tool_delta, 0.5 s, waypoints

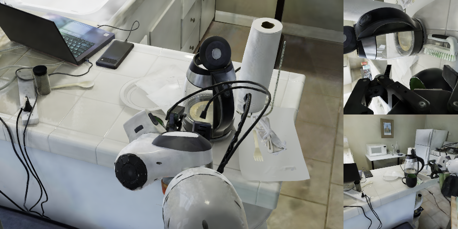R 23 805 911, 29 47 84, -17 88 -44, 88. Camera 967, 0 64 77, 100 0 0

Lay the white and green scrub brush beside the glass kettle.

R500503500500500499501
